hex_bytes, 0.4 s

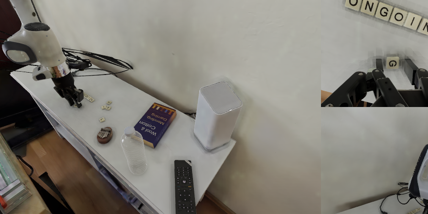R -403 547 597, 0 100 0, 94 0 -35, 35. Camera 563, -2 70 72, 100 3 0

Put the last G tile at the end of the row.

7FD7FB842813809800FF0
